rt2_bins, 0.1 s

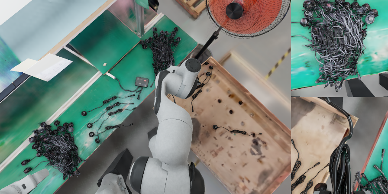R 291 -541 398, 0 -1 -100, 84 54 0, 21. L 307 397 453, 4 -3 -100, 0 -100 3, 78. Camera 226 -239 1246, 13 -10 -99, -59 -81 0

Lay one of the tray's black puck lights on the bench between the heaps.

0 138 134 129 128 128 128 218 128 128 128 128 128 128 0
